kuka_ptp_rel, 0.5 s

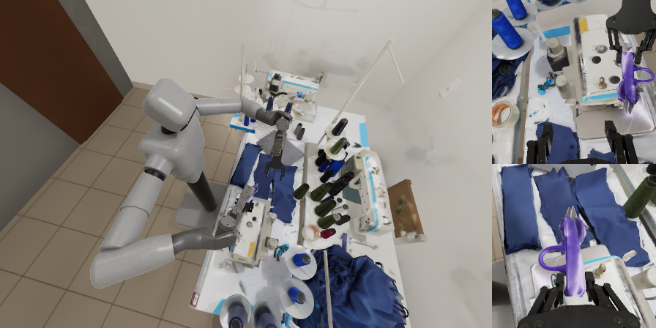R joints -42 111 31 -113 73 16 40, 385 -150 310, 20 71 -68, 96 -27 0, 25. L joints -74 33 60 -80 -34 33 -67, 487 -21 360, 2 -81 -59, -99 5 -11, 63. Camera 434 -430 1129, -11 50 -86, 98 22 0

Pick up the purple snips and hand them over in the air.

R: GRIP(0.0)
L: PTP_REL {A1 -12.96, A2 0.81, A3 17.01, A4 -3.77, A5 -10.94, A6 -0.33, A7 -2.25}
L: GRIP(62.4)
